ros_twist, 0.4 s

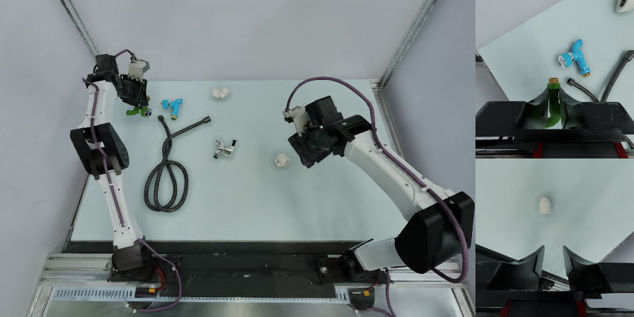R 300 -186 153, 43 17 -89, 59 -80 13, 41. L 588 394 91, 60 -28 -75, -44 -90 -2, 20. Camera -124 11 853, 51 2 -86, 1 -100 -2

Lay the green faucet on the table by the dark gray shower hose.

right_twist: {linear: {x: 0.070, y: 0.066, z: -0.060}, angular: {x: -0.18, y: 0.45, z: 0.00}}
right_gripper: {position: 0.057}
left_twist: {linear: {x: 0.003, y: 0.012, z: -0.080}, angular: {x: 0.00, y: 0.00, z: 0.04}}
left_gripper: {position: 0.000}
